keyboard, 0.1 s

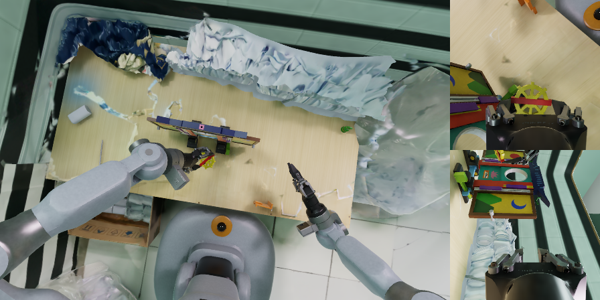R 224 803 -6, -50 -14 85, 6 -99 -13, 25. L -80 863 17, 43 90 3, -70 35 -62, 73. Camera 987, -1 100 6, 100 1 0

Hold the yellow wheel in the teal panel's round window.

L> a2 r12 q2 l3 x41
